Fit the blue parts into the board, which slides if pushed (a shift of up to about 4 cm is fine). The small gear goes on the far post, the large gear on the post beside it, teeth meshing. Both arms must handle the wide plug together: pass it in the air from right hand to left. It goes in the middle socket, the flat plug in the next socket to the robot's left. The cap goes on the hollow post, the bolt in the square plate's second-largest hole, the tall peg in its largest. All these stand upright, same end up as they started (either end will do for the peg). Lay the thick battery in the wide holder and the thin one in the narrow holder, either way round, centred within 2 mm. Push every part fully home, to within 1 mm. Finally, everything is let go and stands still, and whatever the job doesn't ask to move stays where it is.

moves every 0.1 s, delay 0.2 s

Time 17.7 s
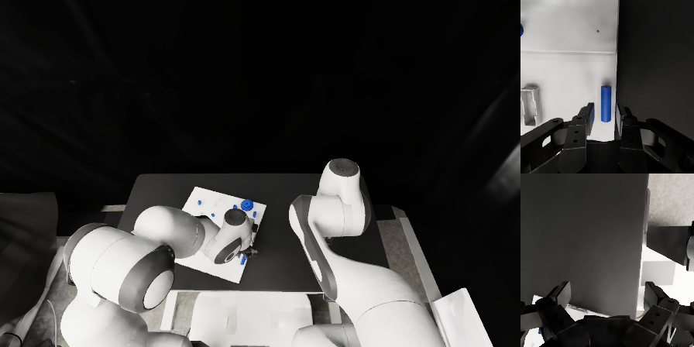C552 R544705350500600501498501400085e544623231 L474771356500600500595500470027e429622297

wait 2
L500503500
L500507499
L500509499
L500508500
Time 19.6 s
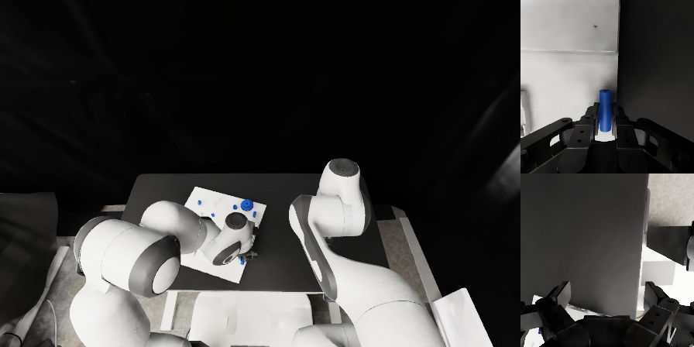C552 R544705350500600501498501400085e544623231 L474777356500600500595500470013e430624302

L491487502
L482488503
L471491505
L469494506
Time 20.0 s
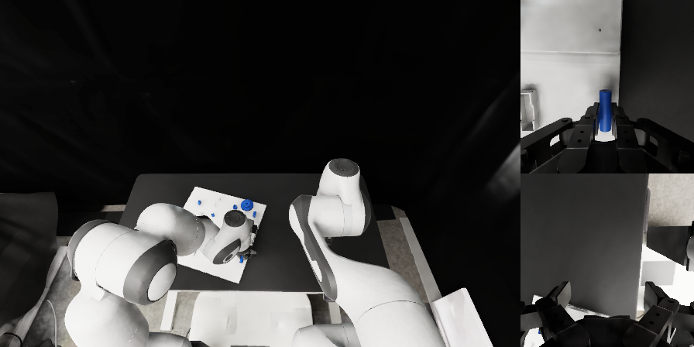C552 R544705350500600501498501400085e544623231 L470773357500600500595500470013e428622298

L470496506
L475497505
L481498503500501500490
L485500503
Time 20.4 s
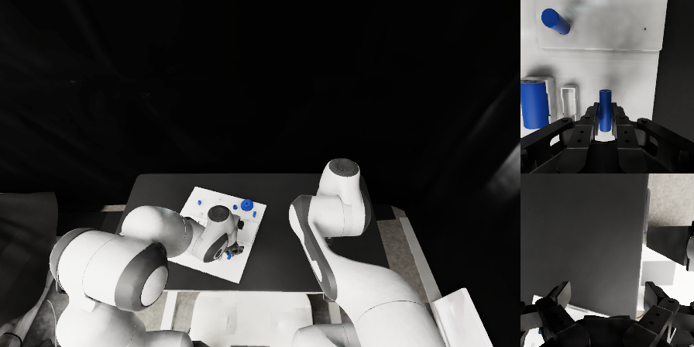C552 R544705350500600501498501400085e544623231 L458771360500600500595500470013e425621295

L487501503
L488501503
L491501502
L493501501
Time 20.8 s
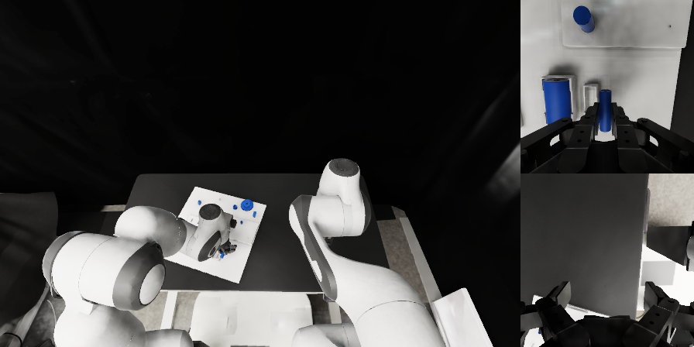C552 R544705350500600501498501400085e544623231 L452771362499600500595500469013e424620294

L496501501
L496502501
L496504501
L495506502501501499490
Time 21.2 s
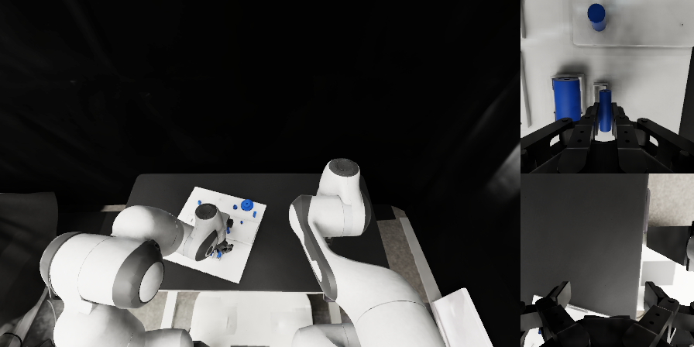C552 R544705350500600501498501400085e544623231 L449771362500600500595500469013e423620295

L495505502
L497503501
hold
hold
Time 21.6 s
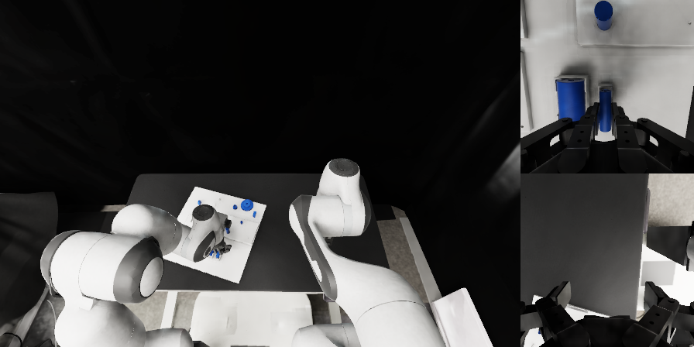C552 R544705350500600501498501400085e544623231 L448773362500600501595500468013e422621296

hold
L501502501
L501503501
L501505501
L500505501
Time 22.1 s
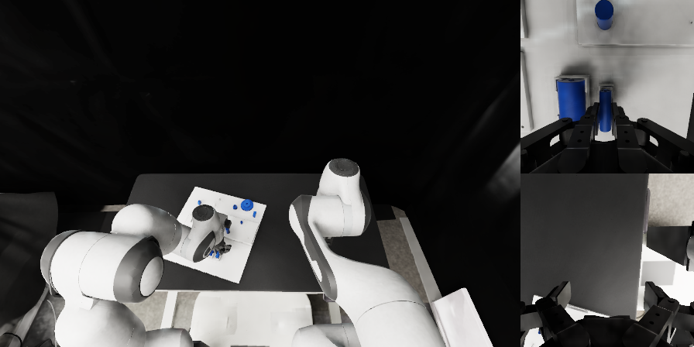C552 R544705350500600501498501400085e544623231 L448774362500600501595500468013e422621297

L500505501
L500504501
L500504501
L500500500
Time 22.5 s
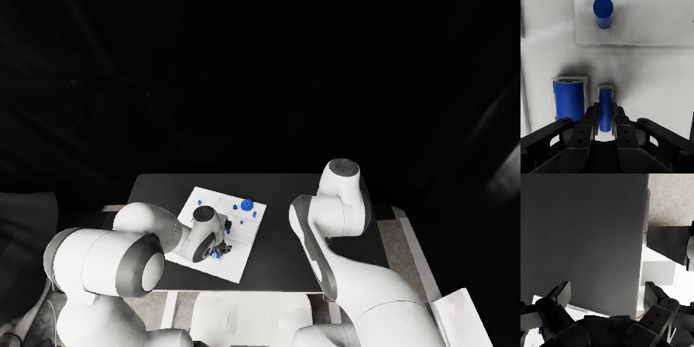C552 R544705350500600501498501400085e544623231 L448775363500600501595500468013e422622298

hold
hold
hold
L500500500500500500514
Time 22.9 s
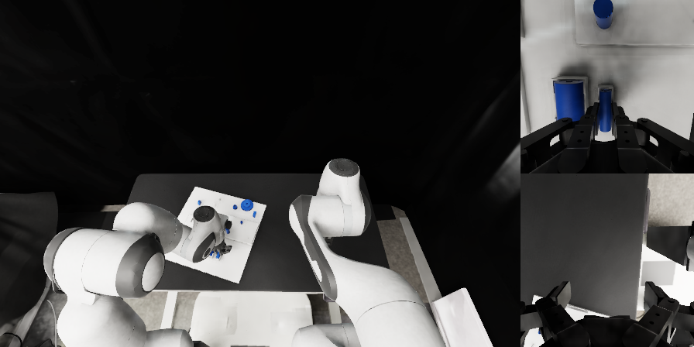C552 R544705350500600501498501400085e544623231 L448775363500600501595500468013e422622298

L500500500500500500509
L500494500500500500509
L500489500
L502483507
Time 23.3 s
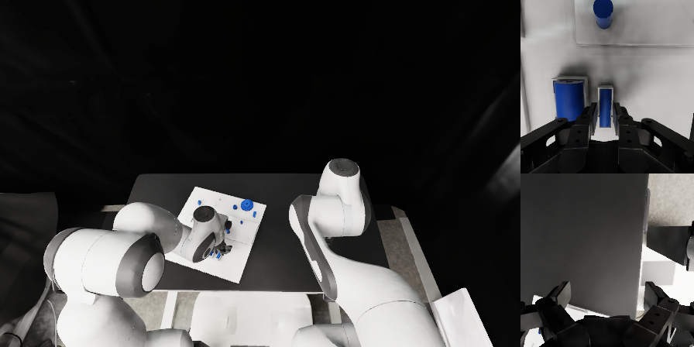C552 R544705350500600501498501400085e544623231 L448775363500600501595500468022e422621297

L504482514
L508483524
L508485528
L509488528499500500510
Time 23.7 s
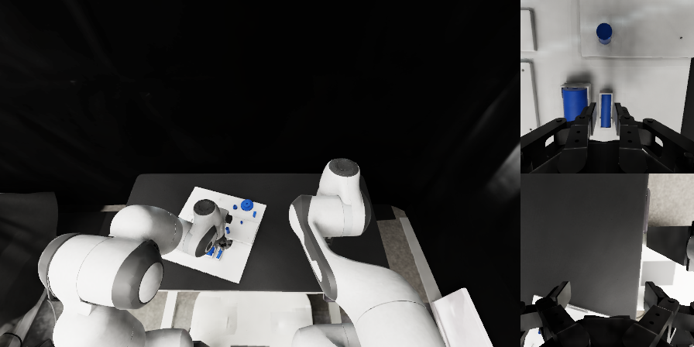C552 R544705350500600501498501400085e544623231 L450767368500600502595500468022e423620295

L508491524499500500510
L506494518499500500508
L504496515
L503498513
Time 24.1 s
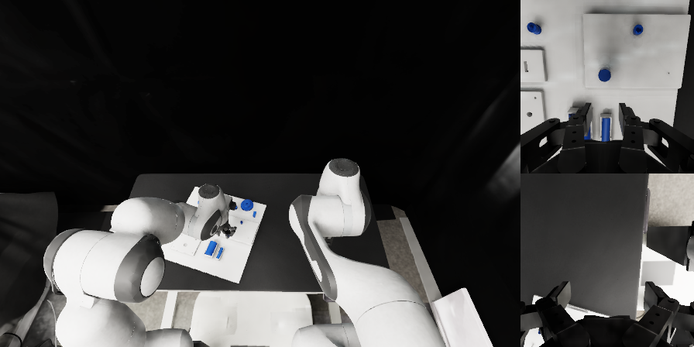C552 R544705350500600501498501400085e544623231 L453763379500600501595500468032e423622298

L503498512
L502498509
L502499507
L501500504
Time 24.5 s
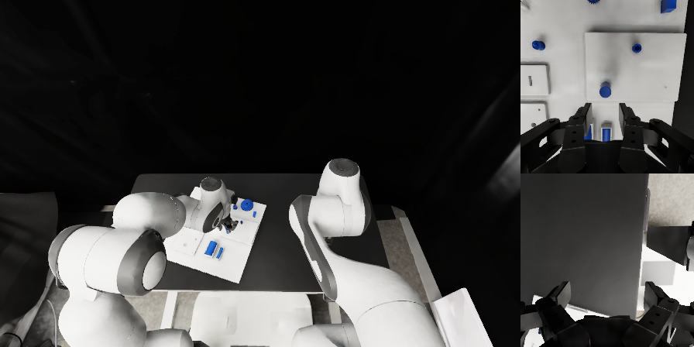C552 R544705350500600501498501400085e544623231 L454762383500600501595500468032e423623300

L501502504
L501503505
L502503507
L502503506
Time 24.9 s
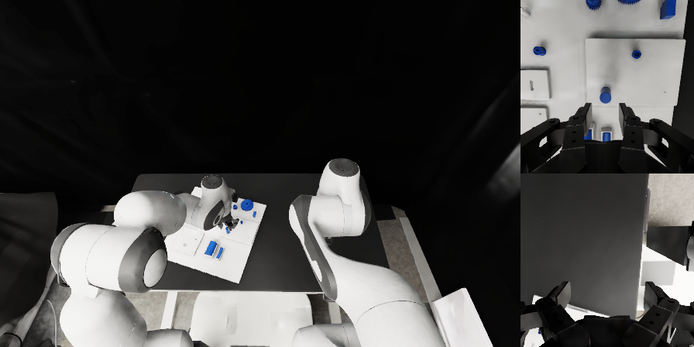C552 R544705350500600501498501400085e544623231 L455762385500600501595500468032e423623302

L501501503
hold
hold
hold
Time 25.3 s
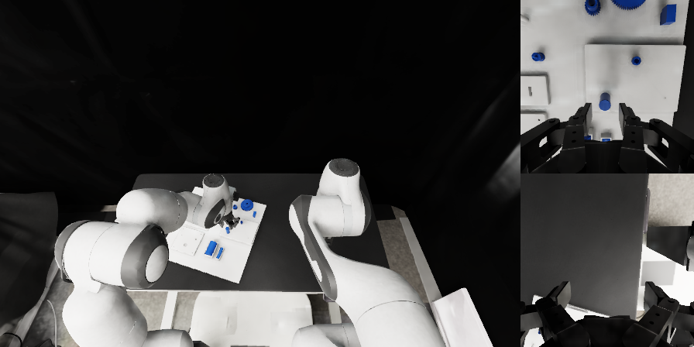C552 R544705350500600501498501400085e544623231 L456763387500600500595500468032e423625304

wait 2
L499505501
L499511501
L500515501
L501513501
L501508501
L500506501
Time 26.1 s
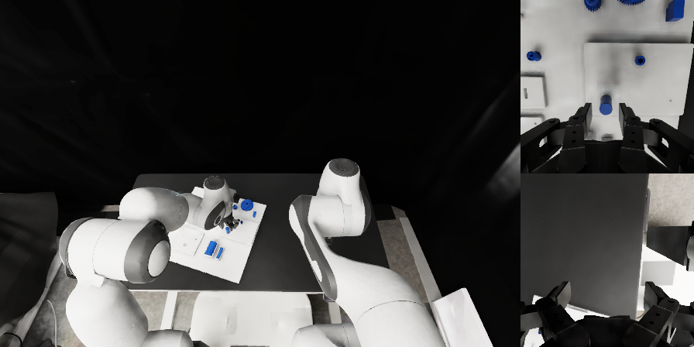C552 R544705350500600501498501400085e544623231 L455768387500600500595500468032e422626307

L500508501
L500509501
L501508501
L501504501
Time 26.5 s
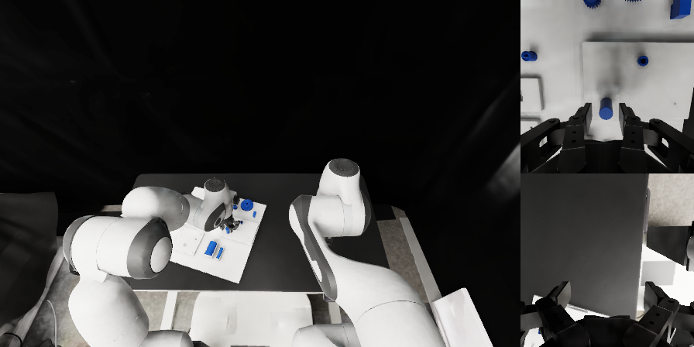C552 R544705350500600501498501400085e544623231 L455771387500600500595500468032e423627309

L501502501500500500468
L500501501500500500468
L500501500500500500470
L500500500500500500479
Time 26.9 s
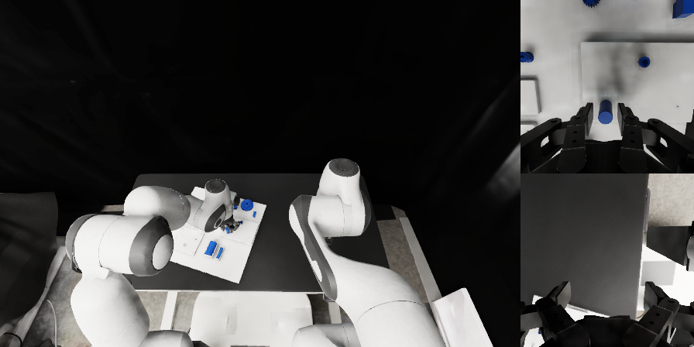C552 R544705350500600501498501400085e544623231 L455772387500600500595500468021e423628310

L500500500500500500485
L500500500500500500485
L500494500500500500485
L500488500
L500478500
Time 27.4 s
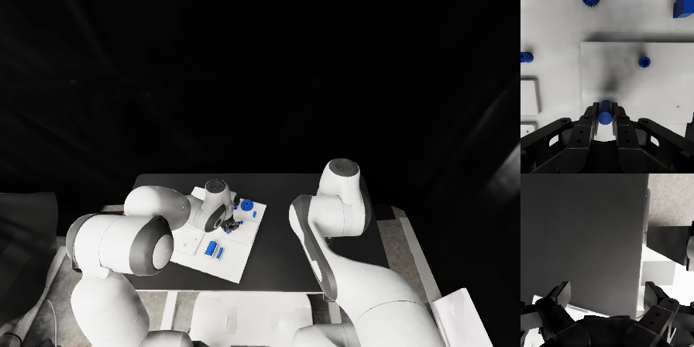C552 R544705350500600501498501400085e544623231 L455771387500600500595500468015e423628309

L500473500
L489478495
L478486490
L469495488
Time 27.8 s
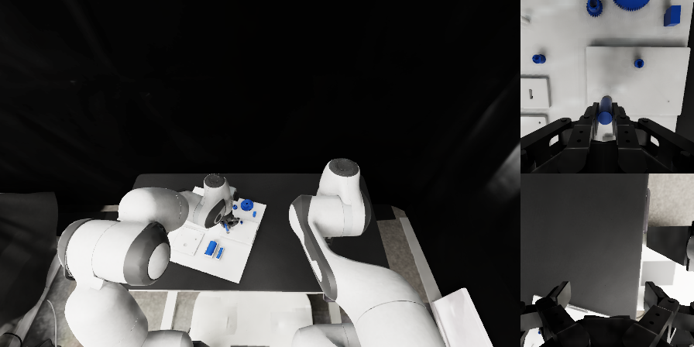C552 R544705350500600501498501400085e544623231 L454762387499600500595501468015e422624303

L469498489
L470501488
L470502488
L469503489
